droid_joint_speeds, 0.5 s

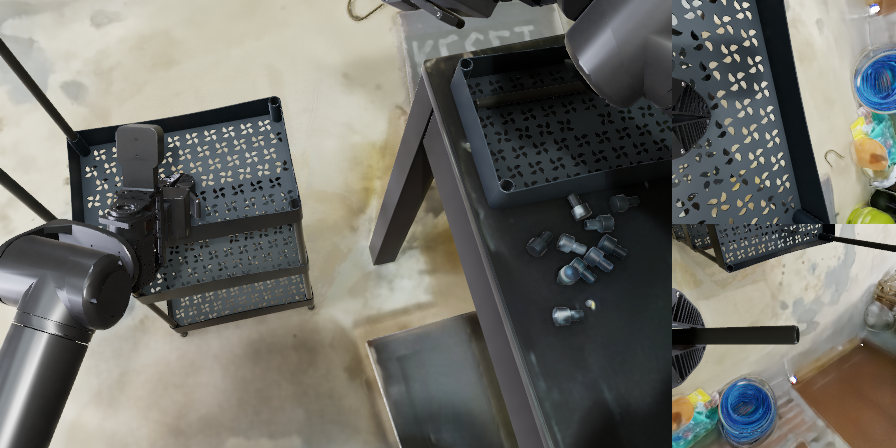R joints -65 -44 56 -99 -19 42 40, 629 -116 914, 53 53 -66, 84 -31 43, 13. L joints -19 22 -25 -89 39 50 19, 556 175 610, 65 -12 -75, -19 -98 -1, 0. Camera 147 -4 1467, 35 -4 -94, -12 -99 0

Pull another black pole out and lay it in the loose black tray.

[-0.38, -0.40, 0.44, -0.11, 0.67, -0.17, 0.96, 1.00, 0.88, 0.09, 0.23, -0.86, -0.17, -0.65, 0.48, 0.56]
